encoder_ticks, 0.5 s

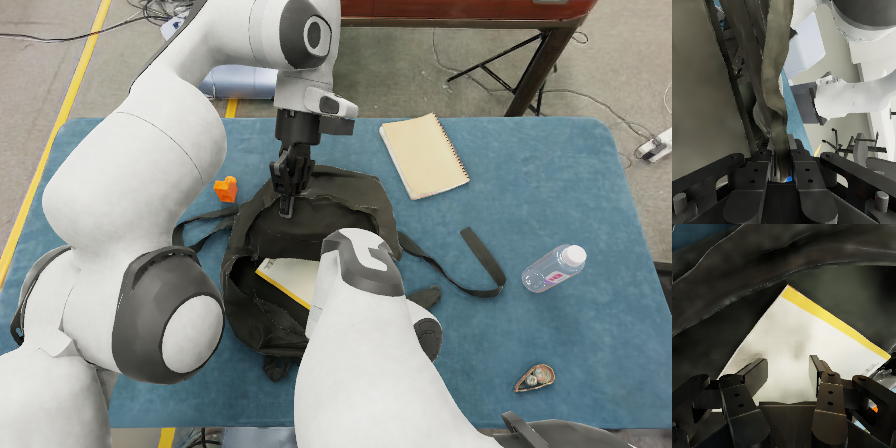R joints 66 22 -31 -141 141 162 36, 420 -11 34, 42 36 -83, -10 93 35, 40. L joints -3 55 -27 -50 9 51 41, 518 69 235, -77 15 -61, -55 33 77, 8. Camera 216 -19 861, 39 1 -92, 1 -100 -1
2801,2299,1696,447,3647,3894,2458,40,2009,2678,1746,1477,2153,2628,2514,8

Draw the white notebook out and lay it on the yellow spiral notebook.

2853,2358,1630,480,3775,3839,2327,40,2009,2678,1746,1477,2153,2628,2514,0
